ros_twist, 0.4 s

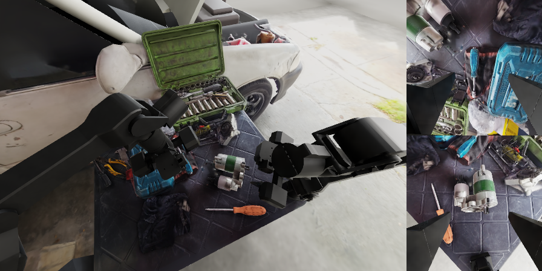R 88 -254 159, 38 27 -88, 72 -69 10, 86. L 217 -33 149, 4 -19 -98, -9 98 -19, 82. Camera 5 -46 572, 51 -21 -83, -38 -93 0

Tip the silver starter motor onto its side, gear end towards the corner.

right_twist: {linear: {x: -0.001, y: 0.002, z: -0.002}, angular: {x: -0.01, y: 0.00, z: 0.00}}
right_gripper: {position: 0.086}
left_twist: {linear: {x: 0.000, y: -0.005, z: -0.003}, angular: {x: 0.00, y: 0.00, z: 0.00}}
left_gripper: {position: 0.086}
